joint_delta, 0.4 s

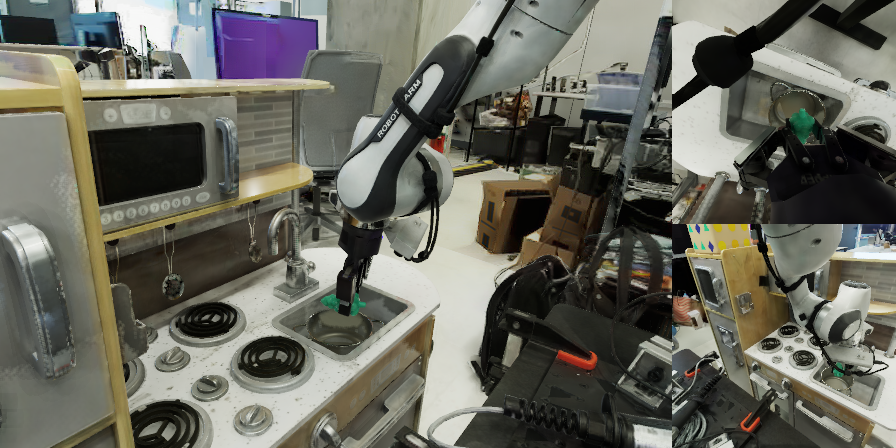R joints -24 63 10 -89 -11 156 -33, 663 -168 45, 10 4 -99, -38 92 0, 41. Camera 222 396 467, 61 -71 -35, -75 -66 5

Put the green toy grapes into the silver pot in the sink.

R511579493573497507500460
